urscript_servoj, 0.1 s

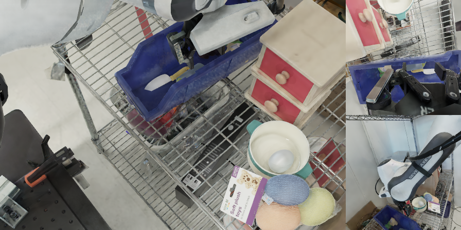R joints -3 36 15 -96 -19 130 -58, 678 98 174, 4 -10 -99, -98 18 -5, 66. Camera 328 -250 885, 27 36 -89, 79 -61 0
servoj([-0.0540, 0.6217, 0.2650, -1.6786, -0.3363, 2.2741, -1.0088])
rq_move(65)

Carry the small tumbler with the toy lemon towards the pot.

servoj([0.0551, 0.7546, 0.2456, -1.4613, -0.3201, 2.1265, -0.8474])
rq_move(64)
